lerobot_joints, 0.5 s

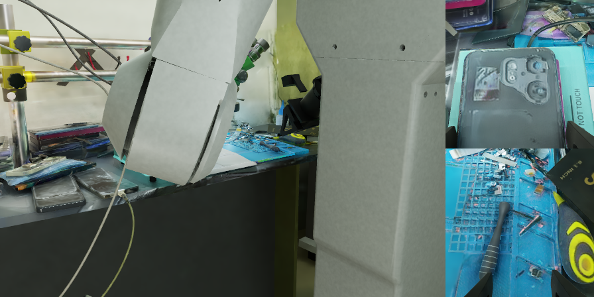R joints 30 0 7 120 0 -44 -5, 400 -170 56, 71 1 -71, 2 -100 1, 43. L joints -9 26 -24 -120 52 48 -53, 482 165 124, 68 6 -73, 0 -100 -9, 79. Camera -350 567 273, 79 -56 -25, -58 -82 0
{"right_j1.pos": 30.2, "right_j2.pos": -0.3, "right_j3.pos": 6.6, "right_j4.pos": 119.5, "right_j5.pos": -0.1, "right_j6.pos": -44.3, "right_j7.pos": -5.5, "right_grip.pos": 47, "left_j1.pos": -8.8, "left_j2.pos": 26.2, "left_j3.pos": -23.9, "left_j4.pos": -119.6, "left_j5.pos": 51.8, "left_j6.pos": 48.0, "left_j7.pos": -52.5, "left_grip.pos": 87}

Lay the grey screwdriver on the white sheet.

{"right_j1.pos": 26.1, "right_j2.pos": -0.4, "right_j3.pos": 9.6, "right_j4.pos": 112.3, "right_j5.pos": -2.6, "right_j6.pos": -41.1, "right_j7.pos": -9.5, "right_grip.pos": 40, "left_j1.pos": -8.8, "left_j2.pos": 26.2, "left_j3.pos": -23.9, "left_j4.pos": -119.6, "left_j5.pos": 52.0, "left_j6.pos": 47.8, "left_j7.pos": -52.5, "left_grip.pos": 100}
